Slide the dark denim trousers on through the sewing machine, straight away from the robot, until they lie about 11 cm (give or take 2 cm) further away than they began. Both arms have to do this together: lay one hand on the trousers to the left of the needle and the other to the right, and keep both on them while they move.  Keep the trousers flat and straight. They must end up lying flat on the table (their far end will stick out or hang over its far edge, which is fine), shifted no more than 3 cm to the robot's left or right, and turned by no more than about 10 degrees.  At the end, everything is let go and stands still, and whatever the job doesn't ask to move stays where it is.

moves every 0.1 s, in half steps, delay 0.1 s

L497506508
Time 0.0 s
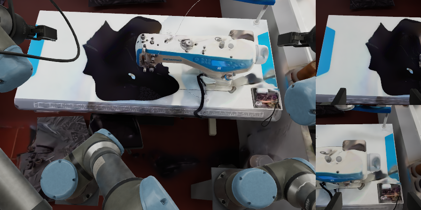C569 R601637349505587550600498493087 L420640356504588547600497497088

L491528527496500499500
L484560554492500497500
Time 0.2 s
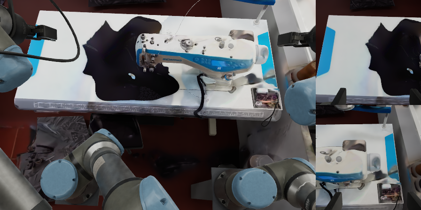C569 R601637349505587550600498493087 L419640356504588547600497497088

L483596582487502496500
L491630602484502497500
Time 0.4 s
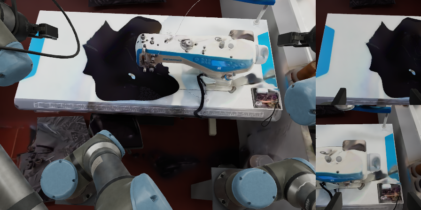C569 R601637349505587550600498493087 L418647362505589545600496497088

L508662613482502499500
L530692611482502499500
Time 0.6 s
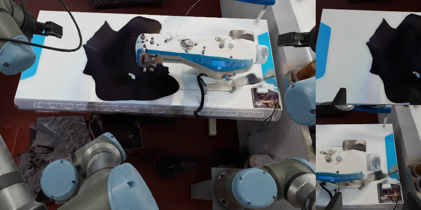C569 R601637349505587550600498493087 L417659372506591540600495496088

L552712603480502500500
L574724585481502503500
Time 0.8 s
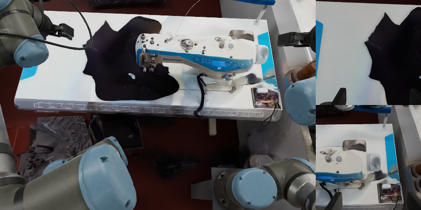C569 R601637349505587550600498493087 L418672380506593536600495496088

L588722561481502505500
L595712534485502505500
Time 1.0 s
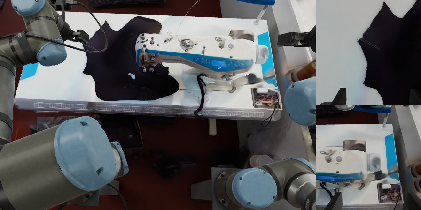C569 R601637349505587550600498493087 L427697390506596529600496496088

L593692513487502506500
L582664497489500506500
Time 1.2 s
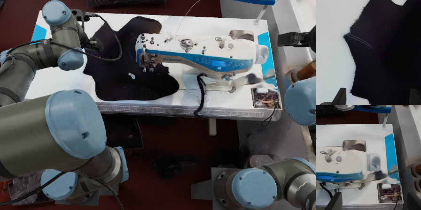C569 R601637349505587550600498493087 L435716393504597524600497495088

L563624489491500506500
L541576489495500505500
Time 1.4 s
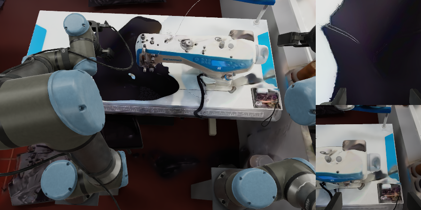C569 R601637349505587550600498493087 L441727393503598522600498495088

L520534493
L507508497
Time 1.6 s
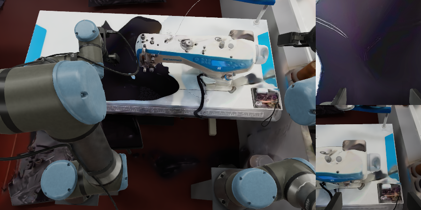C569 R601637349505587550600498493087 L446736391501598520600500495088

hold
hold
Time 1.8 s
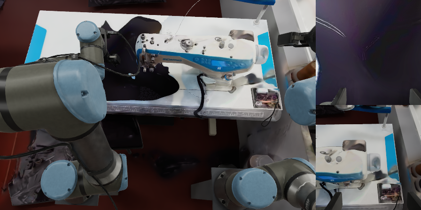C569 R601638349505587550600498494087 L446737391501598520600500495088

hold
R495506503
R477520512
R453544524
R427568533
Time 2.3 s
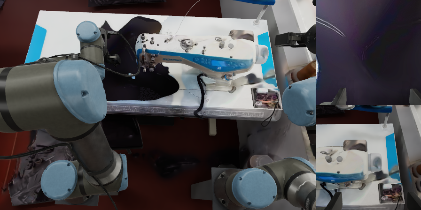C569 R599640350505587550600498493087 L446737391501598520600500495088

R404588535
R384604534500500498500
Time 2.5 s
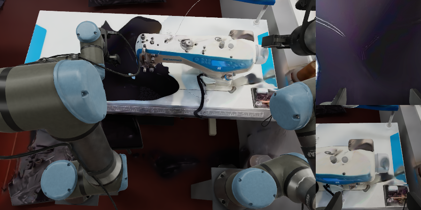C569 R594644352505587550600498493087 L446737391501598520600500495088

R367614524
R355622514505498497500
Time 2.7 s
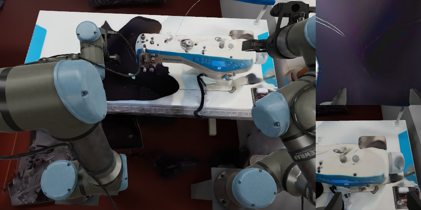C569 R584653356505587550600498493087 L446737391501598520600500495088

R350624499508496499500
R351624483512496500500
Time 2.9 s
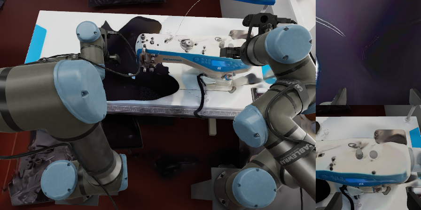C569 R568667357506586551600497494087 L446737391501598520600500495088

R359618470514496503500
R369612460516494503500
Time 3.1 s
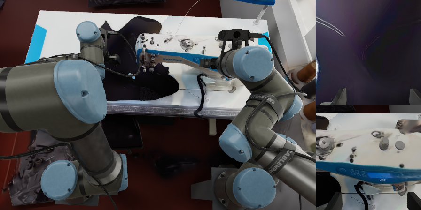C569 R558675356505584554600497495087 L446737391501598520600500495088

R383600452515492505500
R400588449515492507500
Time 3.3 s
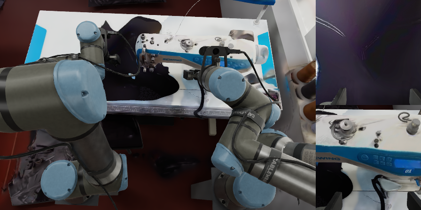C569 R543688352503581559600499497087 L446737391501598520600500495088

R417574452515494509500
R435560457512494510500
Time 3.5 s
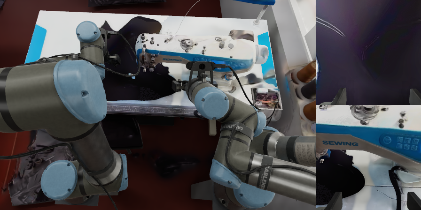C569 R534696347499578563600501500087 L446737391501598520600500495088

R453542467509496508500
R471524478505496505500
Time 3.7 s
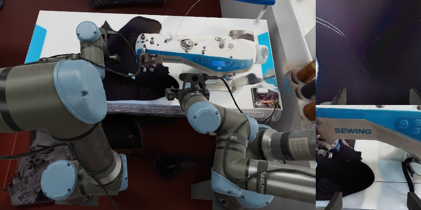C569 R528701343496576565600504501087 L446737391501598520600500495088

R489510492
R496504497
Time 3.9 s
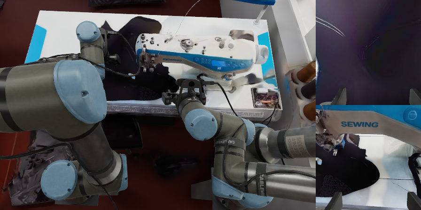C569 R526703342494575566600505502087 L446737391501598520600500495088

hold
hold
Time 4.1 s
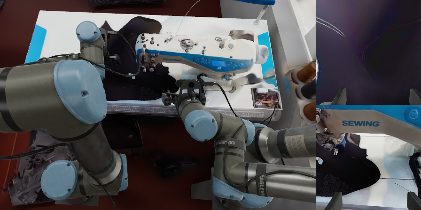C569 R526703342494574567600505503087 L446737391501598520600500495088

hold
R498502502
R488504508504502499500
R479510516506502499500
